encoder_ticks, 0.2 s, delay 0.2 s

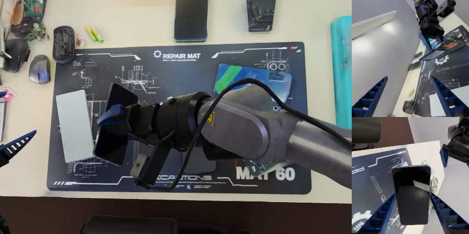R joints -43 -60 71 -109 74 -28 -52, 264 7 133, -3 80 -59, 24 58 78, 74. L joints 16 18 20 -98 -66 -83 53, 275 183 203, 49 -87 -3, -63 -33 -70, 89. Camera 157 -198 852, 18 12 -98, 4 -99 -12
1556,1361,2852,807,2885,1733,1459,74,2235,2247,2281,935,1299,1099,2655,89

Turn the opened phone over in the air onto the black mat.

1797,1455,2596,987,2537,1506,985,32,2075,2285,2127,1089,1299,1056,2913,89
